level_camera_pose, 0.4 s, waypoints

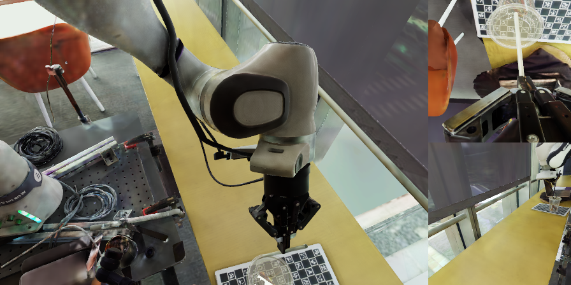R 128 498 135, 3 81 -59, 96 13 23, 4. Camera 756, 0 80 60, 100 0 0
R532624284503581441596513523004

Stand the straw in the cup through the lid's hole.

R534624278504577437597512521000
